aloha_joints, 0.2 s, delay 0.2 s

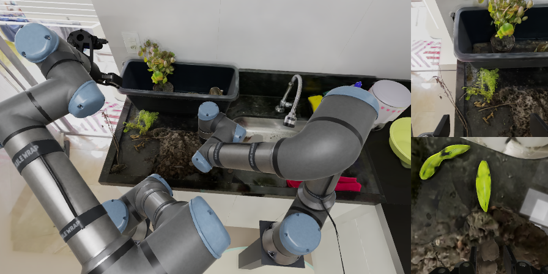R joints -34 -105 -122 -43 90 126, 377 16 31, 0 0 -100, -94 -34 0, 34. L joints -45 -52 -109 -86 70 42, 372 359 443, 50 2 -86, -2 -100 -3, 88. Camera -159 -3 993, 54 3 -84, 7 -100 1
[-0.787, -0.911, -1.908, -1.494, 1.223, 0.734, 1.00, -0.589, -1.830, -2.133, -0.743, 1.571, 2.196, 0.38]

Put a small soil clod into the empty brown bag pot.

[-0.787, -0.911, -1.908, -1.494, 1.223, 0.734, 1.00, -0.589, -1.843, -2.140, -0.724, 1.571, 2.196, 0.13]
